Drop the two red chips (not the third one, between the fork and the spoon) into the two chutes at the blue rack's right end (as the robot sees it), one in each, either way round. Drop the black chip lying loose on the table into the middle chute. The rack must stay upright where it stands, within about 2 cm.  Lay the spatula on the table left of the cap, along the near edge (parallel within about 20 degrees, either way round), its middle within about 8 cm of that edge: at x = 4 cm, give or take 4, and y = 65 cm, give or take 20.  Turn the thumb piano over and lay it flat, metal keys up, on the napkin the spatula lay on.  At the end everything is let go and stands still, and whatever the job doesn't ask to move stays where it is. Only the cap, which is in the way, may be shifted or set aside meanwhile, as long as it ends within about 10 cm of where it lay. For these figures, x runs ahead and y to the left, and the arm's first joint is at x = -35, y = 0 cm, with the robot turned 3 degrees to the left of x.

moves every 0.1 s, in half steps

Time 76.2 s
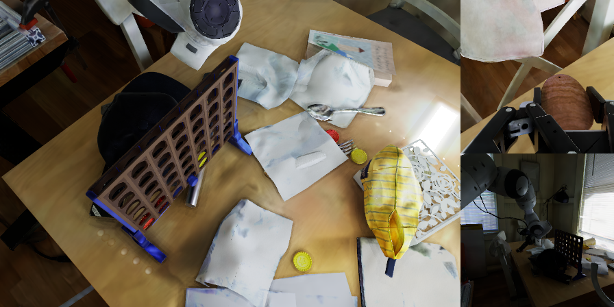C563 R482624400485571569596493528052e394507352

R428332437423422470490
R428346435415420468490
R438372438411420467490
R446394438409422465490
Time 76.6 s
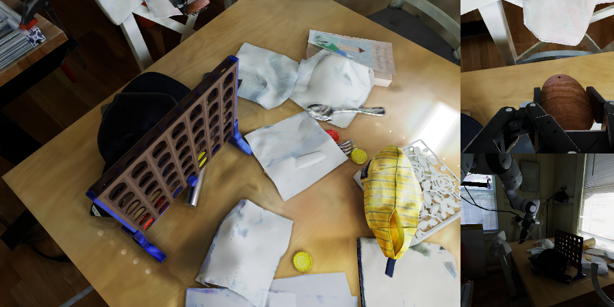C563 R478603390480596521572499570052e383489365

R468422439409426461490
R488442441412428457490
R507464444418432454490
R521480450422432452490
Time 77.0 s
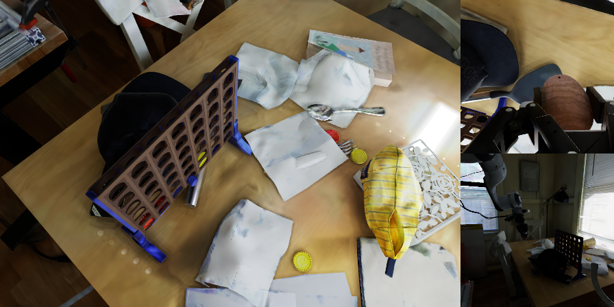C563 R482595382505595469541526587052e374481375

R535498455437436450490
R544512460449438451490
R552526465468442453490
R561538468482444456490
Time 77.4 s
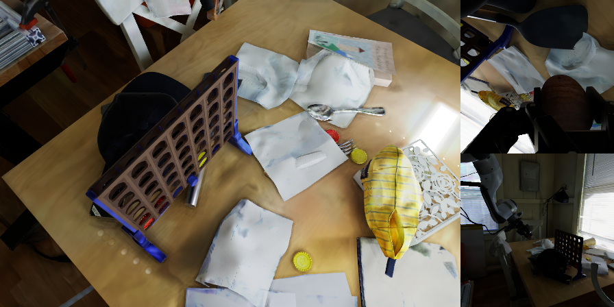C563 R493597377545575451520545587052e374481378

R569550473498452460490
R577560475512460463490
R584562482524474464490
R595564489534484463490
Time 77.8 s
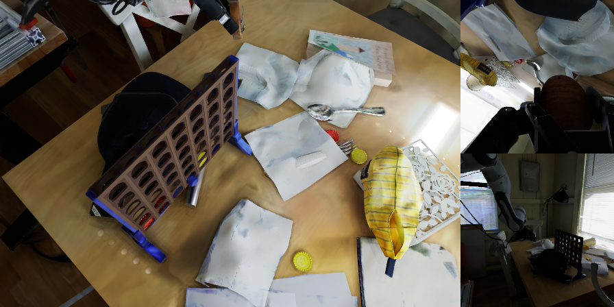C563 R504605372569563465508541591052e381487378

R605564494546500458490
R611568497555512453490
R605572498559520453490
R597574497555526453490
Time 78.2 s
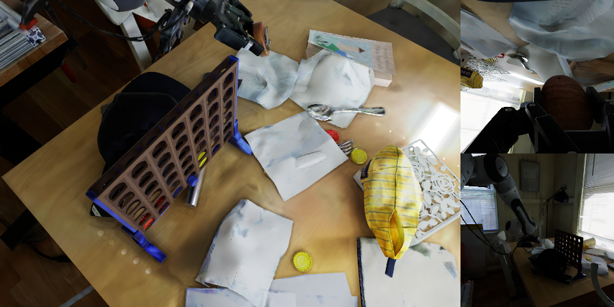C563 R518615371582553476517518597052e391500374

R568564499542522466490
R544554500528514479490e535564447
R526528501519510488490e519536454
R517502496513508491490
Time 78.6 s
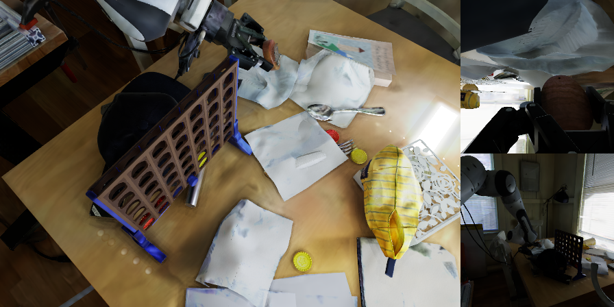C563 R524626372585547477524504597052e398510370

R511486489511506495490
R507480493509504495490
R505480494506504497490
R501484494506504497490
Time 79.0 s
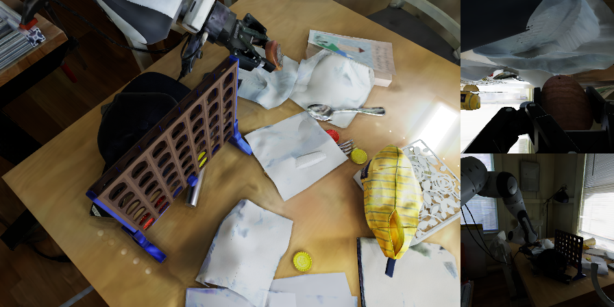C563 R525626372586546477525502597052e398511368

R499486494506504497490
R497488494
R496490496
R494492499
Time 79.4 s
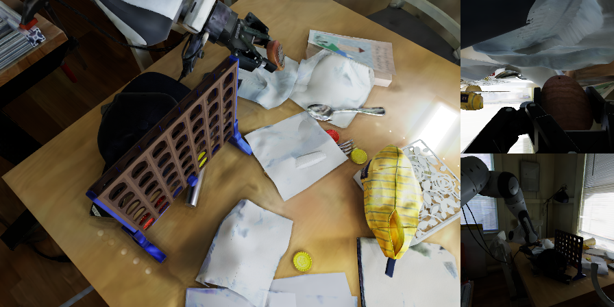C563 R526624371586546477527499596052e398511366

R494494501
R492498501
R492500501
R494500499
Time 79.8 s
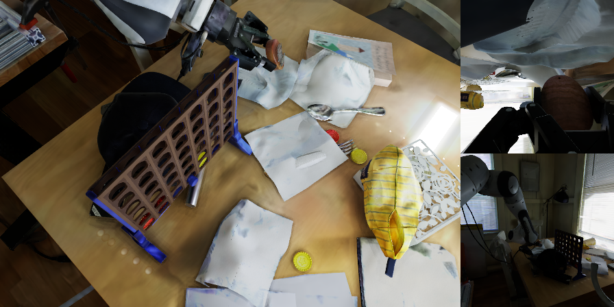C563 R525624371586546477527499596052e398510366

hold
hold
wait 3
R504512502
R504524502498500498490
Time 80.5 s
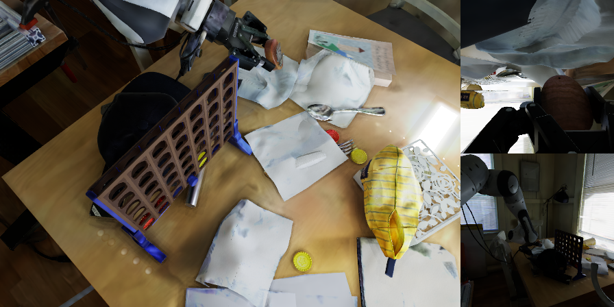C563 R525624371586546476527500596052e397510366

R506530503
R506536505e512532477
R507534507e513532471
R508532505
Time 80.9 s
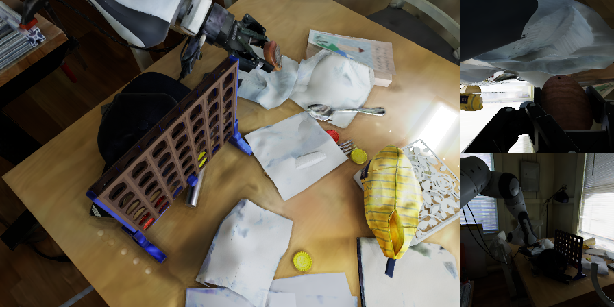C563 R525627372587544477527499596052e398512365

R506524497
R509518493
R509514495
R508512497
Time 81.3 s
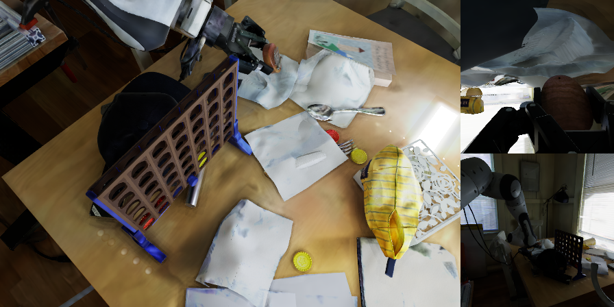C563 R525628372587544477527498596052e399513363

R508514497496498502514
R509512495496498502514
R508512497498500500514
R508508499500500500509
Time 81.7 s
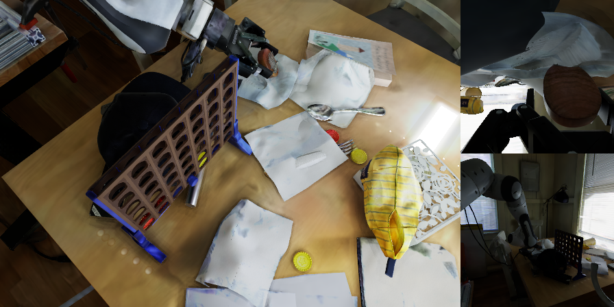C563 R525629371586544476527500596066e399514362

R506504501
hold
hold
hold
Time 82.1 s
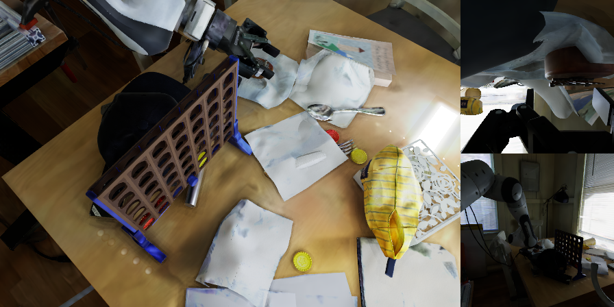C563 R526629371587544476527500596066e399515362

hold
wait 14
R496474500
R496450502
R485432492508514503500
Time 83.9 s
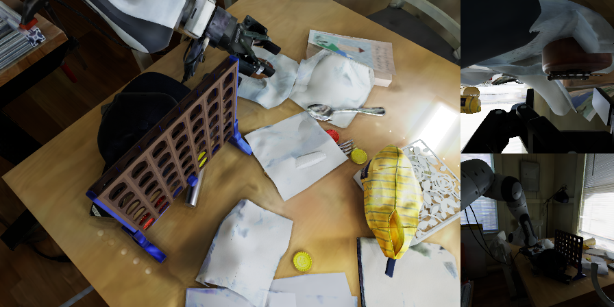C563 R527627372587544477526499596066e399513362

R474424481516528506500e467436485
R453446463529554513500e470440483
R439472450538572520500
R424492436544584526500
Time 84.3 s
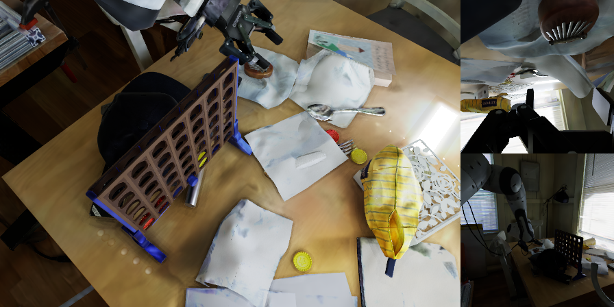C563 R523618368576554464551485585066e395506360

R418502432545590531500
R410504429547590535500
R406502431549588537500
R410502437545578537484
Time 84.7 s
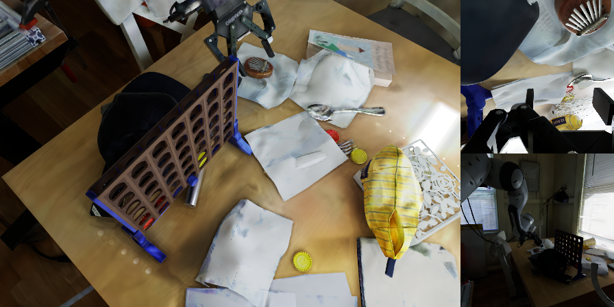C563 R513618358547575454584476548065e392502356

R413502445541568534484
R418504456539558532471
R421506464537554532481
R419506466545556535481
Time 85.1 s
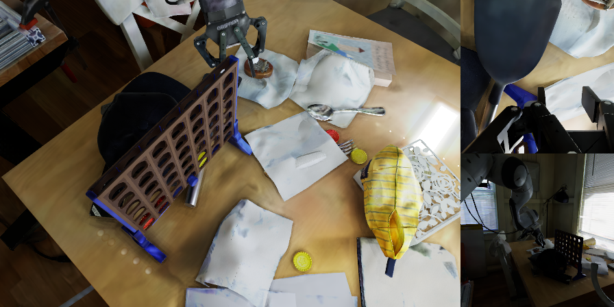C563 R504617350524589462597481515040e389500348

R415502466551560537486
R419510462549556533495
R428522459547548531500
R444534472532532523500
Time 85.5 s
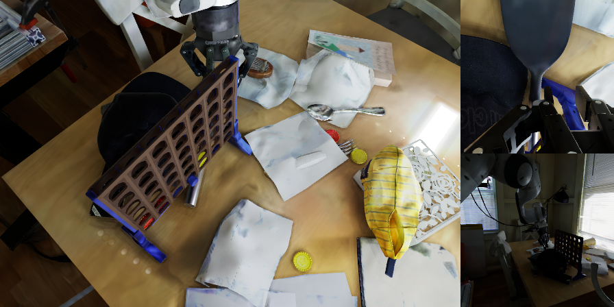C563 R495617341505598479598492485030e386499340

R459542486522518518500
R473538507513508515500
R480530522511504513500
R486520525509502513500
